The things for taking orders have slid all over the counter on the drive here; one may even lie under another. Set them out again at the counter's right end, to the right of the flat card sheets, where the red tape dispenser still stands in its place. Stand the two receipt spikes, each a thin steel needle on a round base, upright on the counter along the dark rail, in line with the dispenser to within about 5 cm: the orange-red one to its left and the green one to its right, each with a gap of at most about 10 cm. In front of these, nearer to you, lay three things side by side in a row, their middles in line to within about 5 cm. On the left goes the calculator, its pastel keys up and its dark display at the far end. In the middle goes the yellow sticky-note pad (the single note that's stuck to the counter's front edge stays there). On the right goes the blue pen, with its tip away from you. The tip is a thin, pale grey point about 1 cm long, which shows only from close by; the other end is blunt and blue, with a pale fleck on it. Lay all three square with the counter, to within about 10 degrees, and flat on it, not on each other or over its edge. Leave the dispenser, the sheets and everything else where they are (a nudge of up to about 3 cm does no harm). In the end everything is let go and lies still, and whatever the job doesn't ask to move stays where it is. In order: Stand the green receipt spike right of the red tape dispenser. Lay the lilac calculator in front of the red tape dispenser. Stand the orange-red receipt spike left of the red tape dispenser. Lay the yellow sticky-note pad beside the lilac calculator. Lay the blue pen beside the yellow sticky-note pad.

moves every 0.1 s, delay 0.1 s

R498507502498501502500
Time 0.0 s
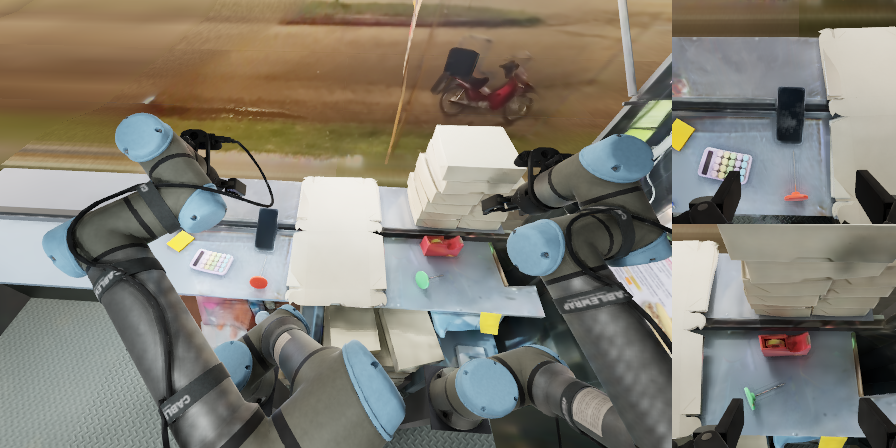C551 R611632366504589546600498495088 L429628378501587549600501495088

R493525508493505506500
R486551515485512513500
R481577520476519520500
R479597519470526525500
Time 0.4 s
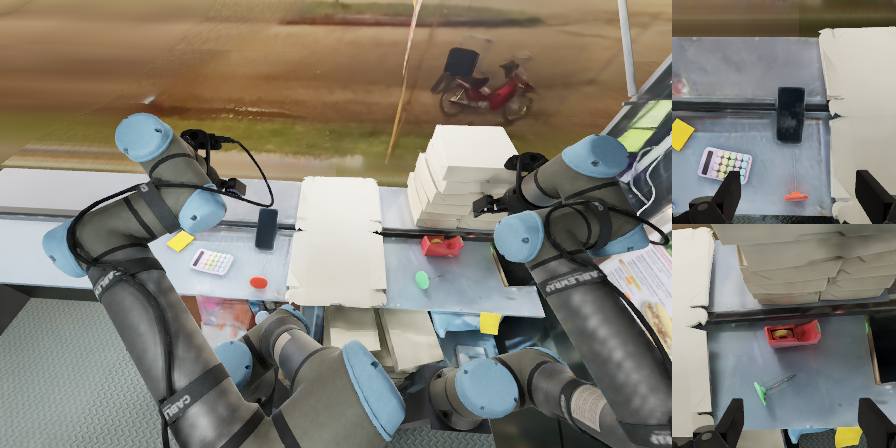C551 R608643369498594535599507486088 L429628378501587549600501495088

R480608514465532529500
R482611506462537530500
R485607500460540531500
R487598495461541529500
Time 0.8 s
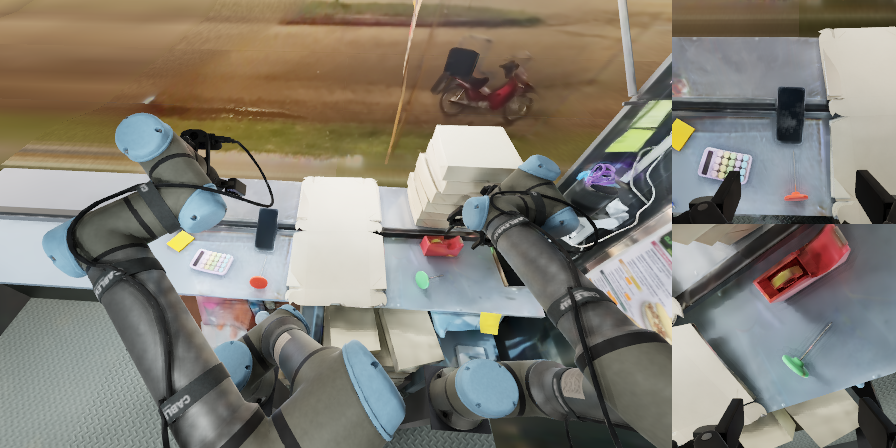C551 R600681374470595498578524442088 L429628378501587549600501495088

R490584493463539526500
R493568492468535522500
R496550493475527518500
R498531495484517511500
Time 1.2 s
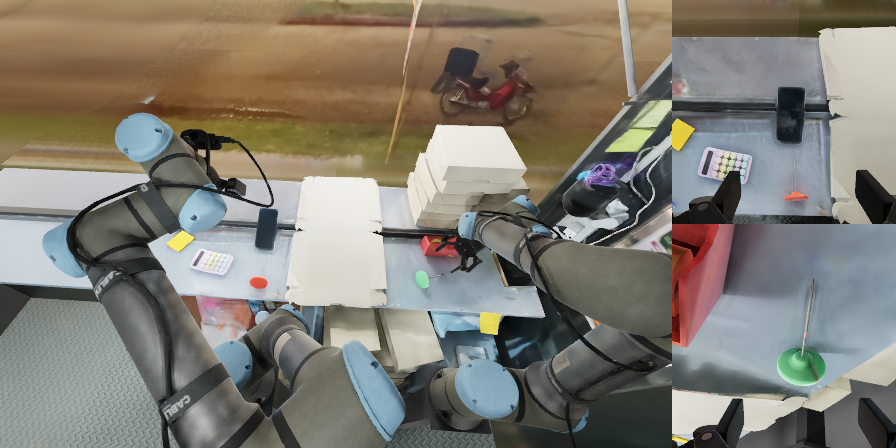C551 R597710371437575482535507407088 L429628378501587549600501495088

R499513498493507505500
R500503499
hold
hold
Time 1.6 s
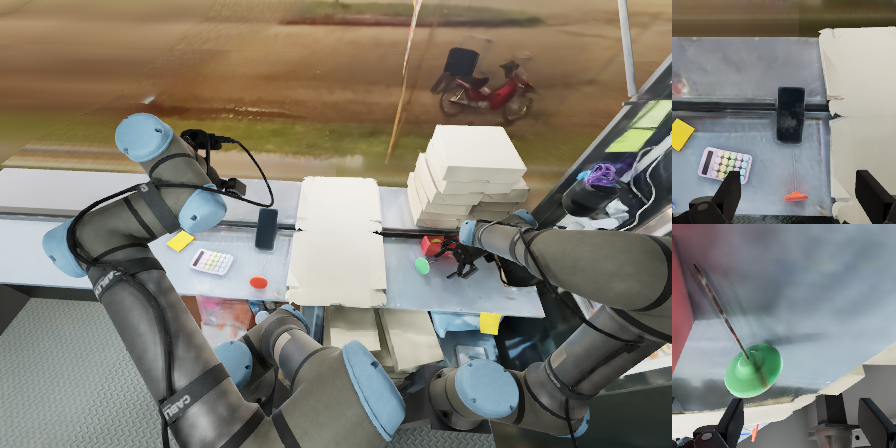C551 R596716371430569482525500403088 L429628378501587549600501495088

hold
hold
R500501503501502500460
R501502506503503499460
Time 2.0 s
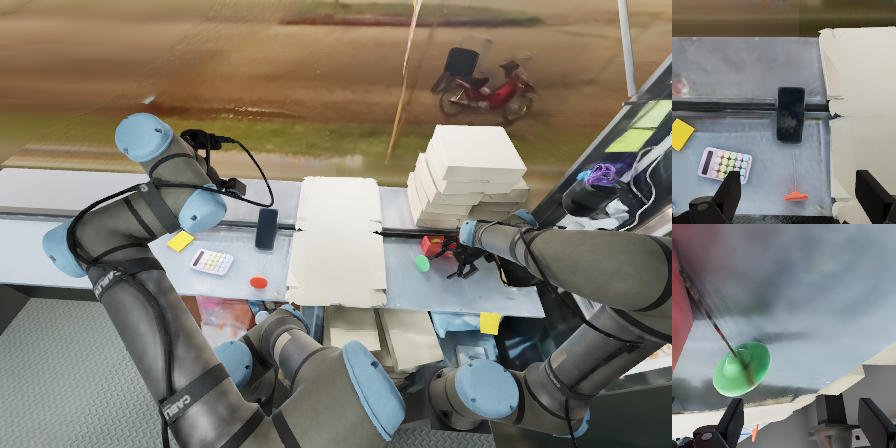C551 R596716371430569482525500403088 L429628378501587549600501495088

R502505511505504499460
R503506513506504498460
R503505511505504499466
R502505510504504498476
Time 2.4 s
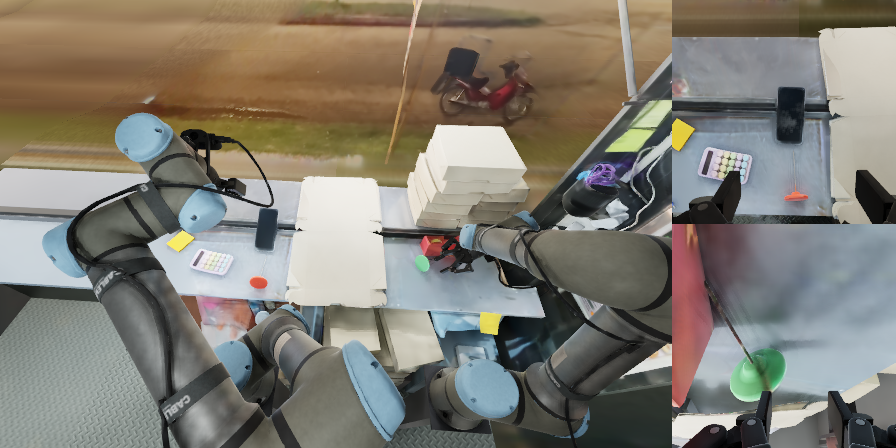C551 R597717374430571490520506402042 L429628378501587549600501495088

R502505509504504499487
R502506510504504499500
R501505507503503499500
R502504506503503499500
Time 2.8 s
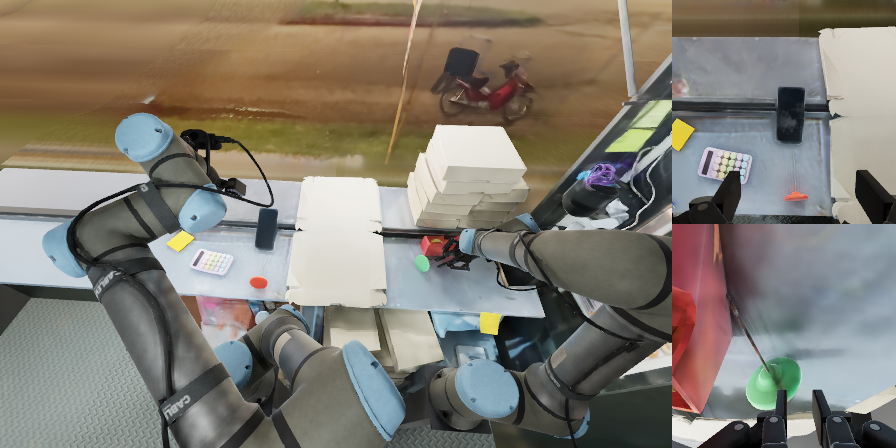C551 R598719378431572497516511402023 L429628378501587549600501495088

R501504506503502499500
R501504507503502499500
R501504507502502499500
R501504506502503499500
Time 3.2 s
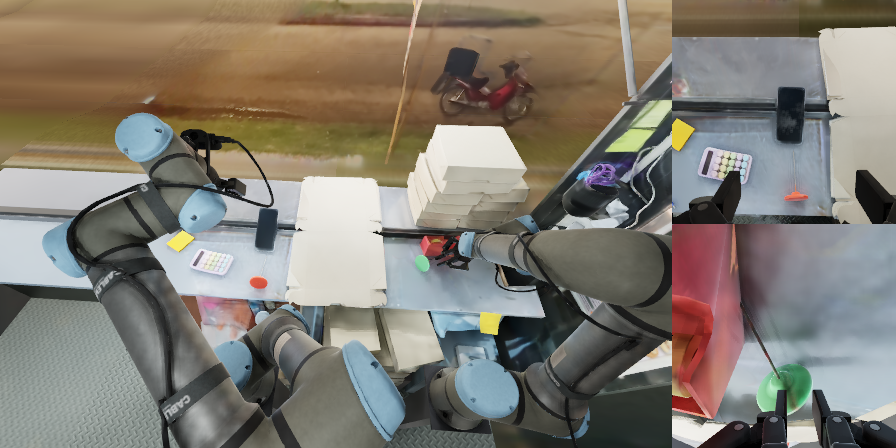C551 R599720380432573502513515402023 L429628378501587549600501495088

R501504505502502499500
R501503504502502499500
R501503504
R500503504502502500500
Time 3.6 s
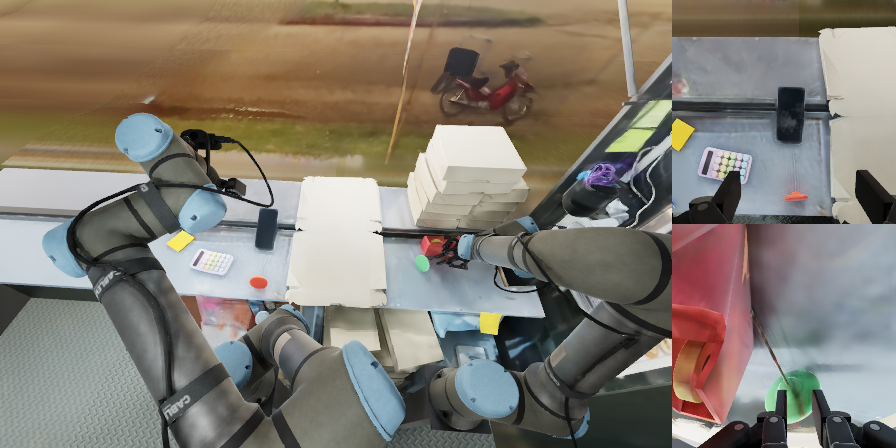C551 R599720382433574506510517402023 L429628378501587549600501495088

R500503504
R500502504
R501502503501501499500
R501502503
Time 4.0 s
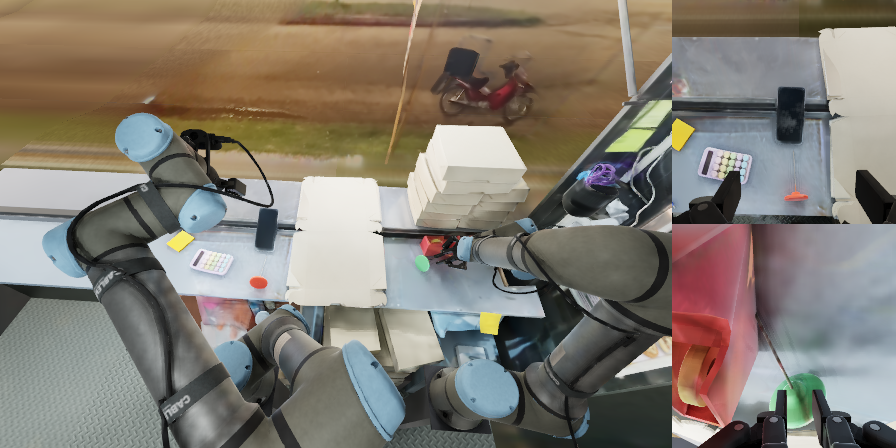C551 R599721383433574508509519402023 L429628378501587549600501495088

R501502503
R500502503501501500500
R500501502
R500501502
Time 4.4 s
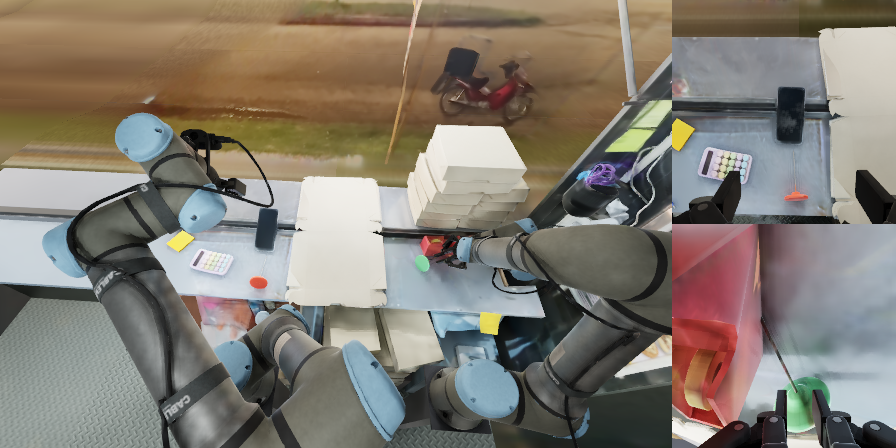C551 R600722384434574510508521402023 L429628378501587549600501495088

R500502501501500500500
R501502502
R501502503501501499500
R501502503501502499500
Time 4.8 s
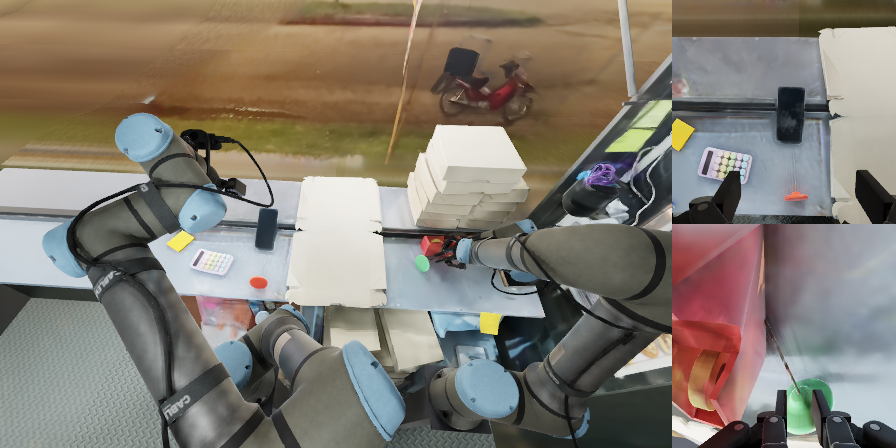C551 R600722385434574512507522403023 L429628378501587549600501495088

R500502504
R499502502
hold
hold
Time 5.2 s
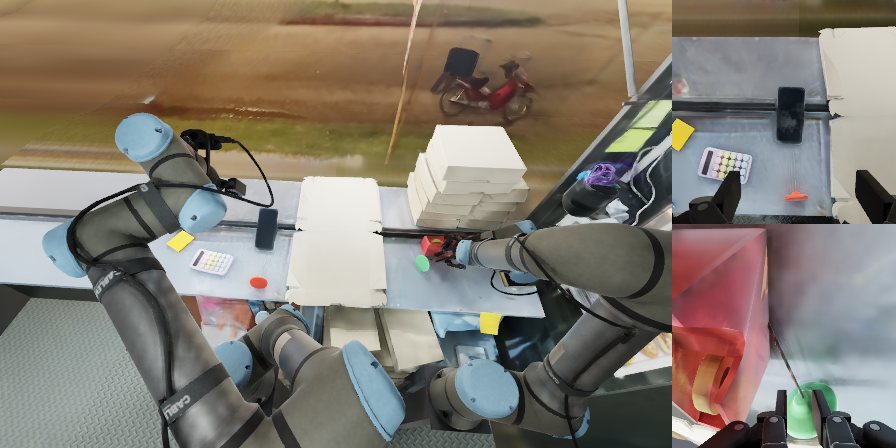C551 R600722386435575514506523403023 L429628378501587549600501495088

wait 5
R499501500
R497503501
R495506501
R493508500500501499500
R492509500
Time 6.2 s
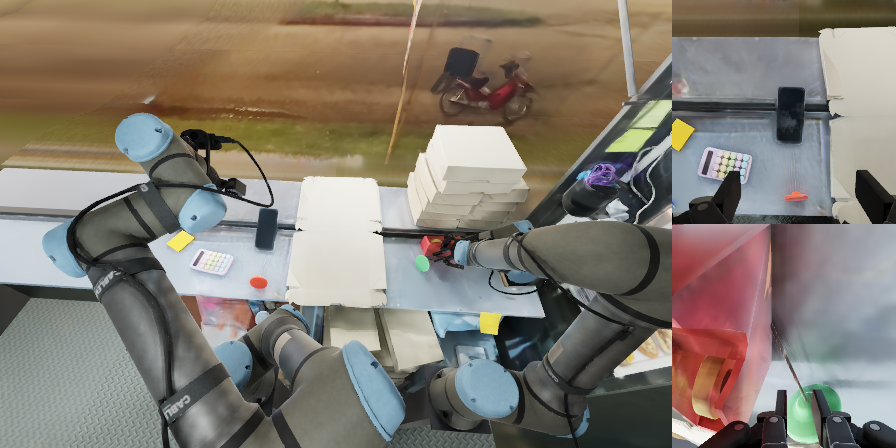C551 R599724387435575514506523403023 L429628378501587549600501495088

R492509500500501498500
R494508500
R495507500
R496507499
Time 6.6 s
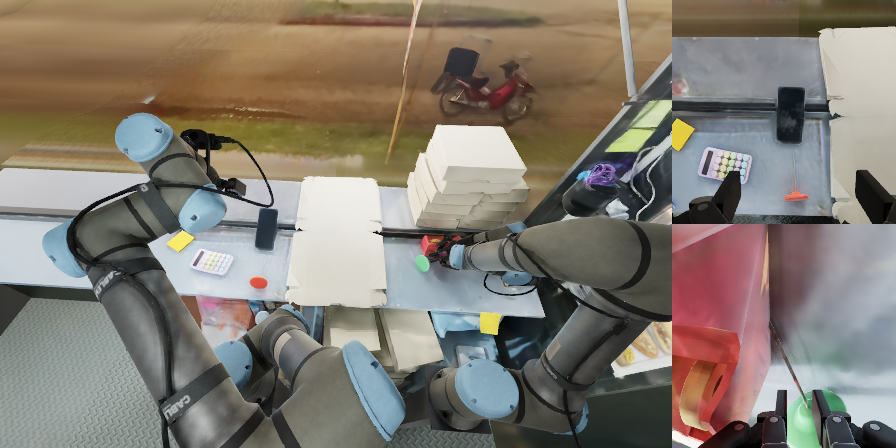C551 R596726387436576515505524403023 L429628378501587549600501495088

R500500500
R500500500
R504494499
R504495499
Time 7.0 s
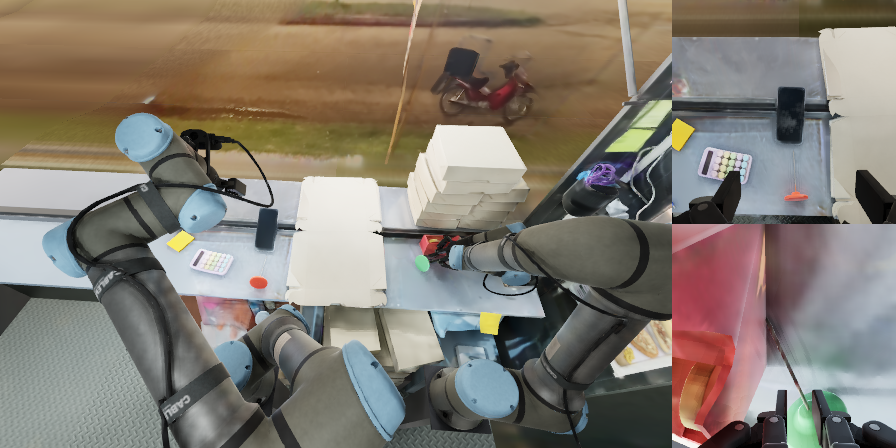C551 R596726387436576515505523403023 L429628378501587549600501495088

R504496500
hold
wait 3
R500500499503499499492
R500500499505497498492
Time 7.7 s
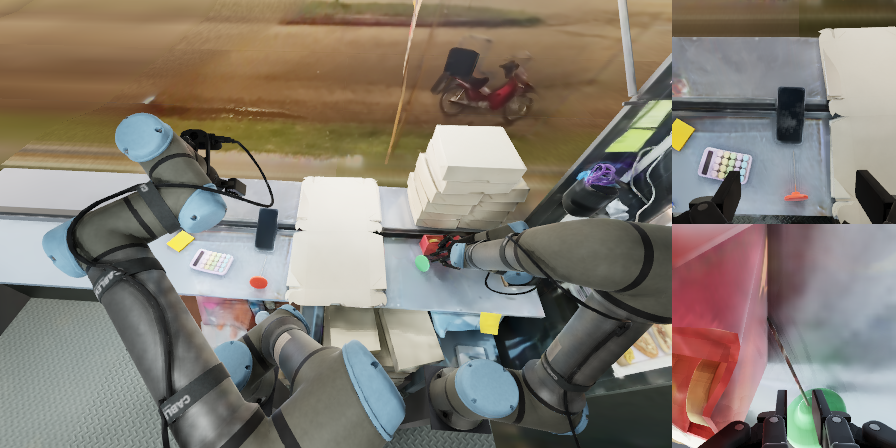C551 R597725387436576515505523403023 L429628378501587549600501495088

R499500498508494496493
R499500498510492495500
R498500497512490495500
R498500497512490495500
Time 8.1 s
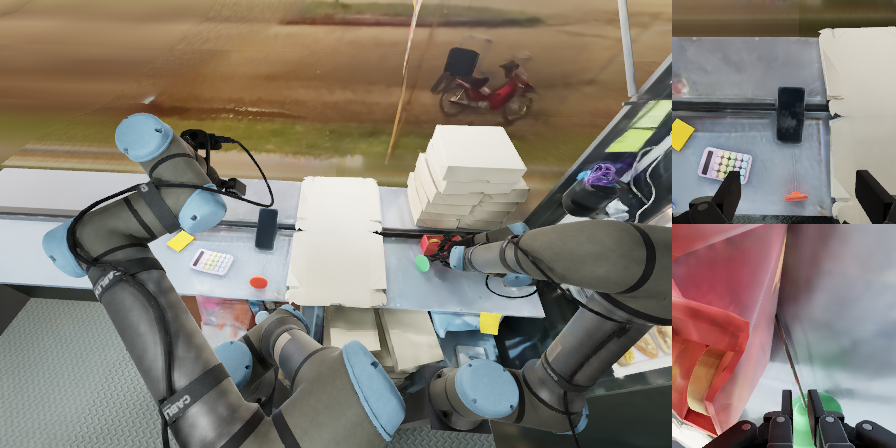C551 R597725387439577518514533406015 L429628378501587549600501495088

R498499497511490495500
R498499497511491494500
R498500498509493495500
R498500498507494496500
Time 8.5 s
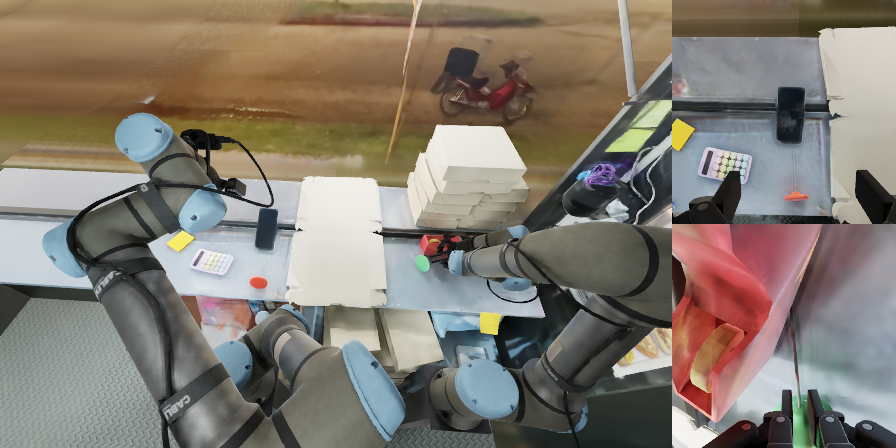C551 R597725386442578522527544414015 L429628378501587549600501495088

R499500499504497499500
hold
hold
hold
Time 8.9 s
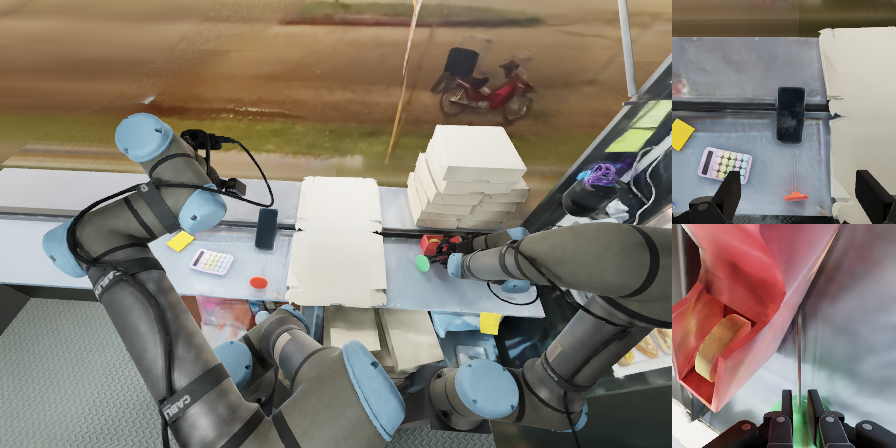C551 R596725386442578524531548418015 L429628378501587549600501495088

hold
R499502499
R499502500
R498502500
R498502500500500499500
R497502500
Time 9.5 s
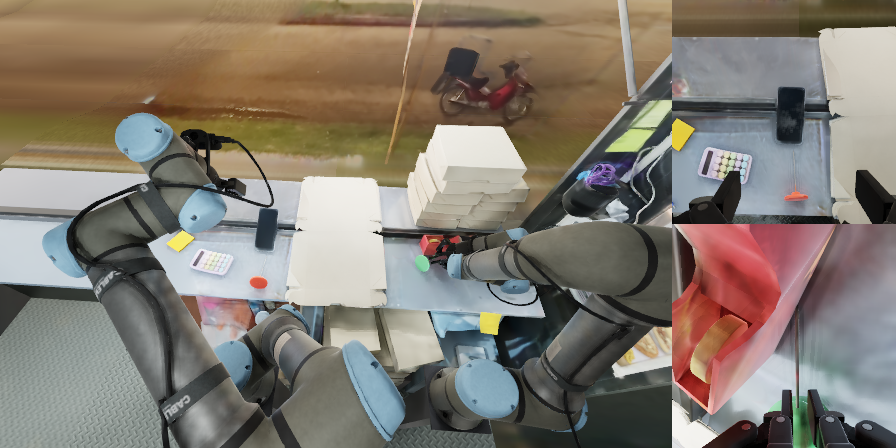C551 R596725386442578524531548418015 L429628378501587549600501495088

R498503500
R497502501
R498502501
R497502501
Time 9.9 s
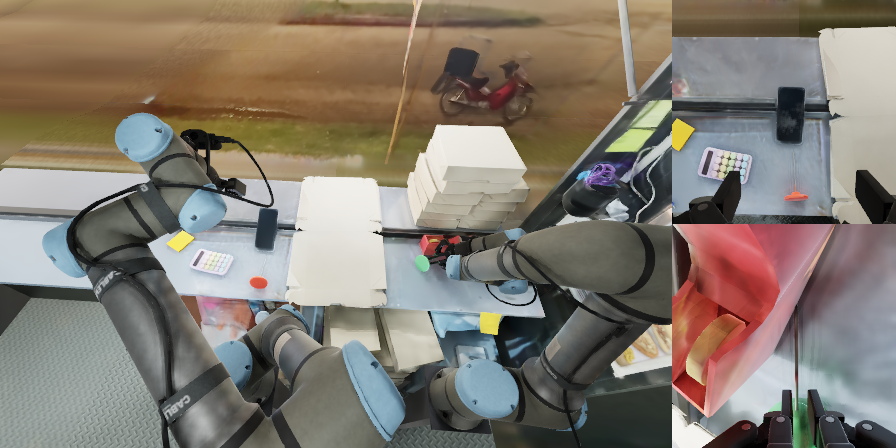C551 R595726386443579524531547418015 L429628378501587549600501495088

R498502500499500500500
R498502500
R498502500
R498502501
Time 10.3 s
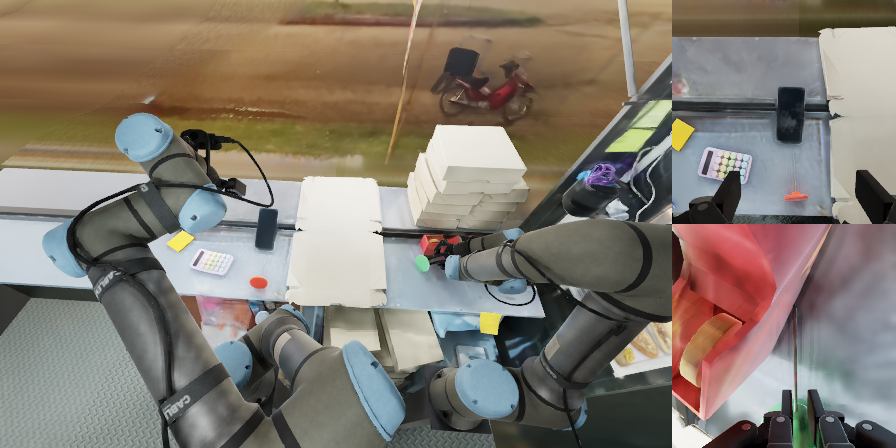C551 R595727386443579523531547417015 L429628378501587549600501495088

R498502501
R498502501500500499500
R498502501
R497502501
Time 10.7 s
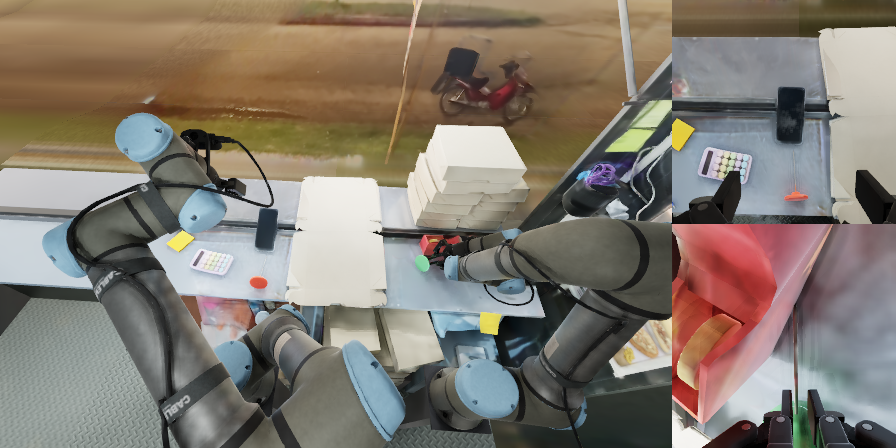C551 R594728386443579523531546417015 L429628378501587549600501495088

R498502500
R498502500
R498502500
R498501501
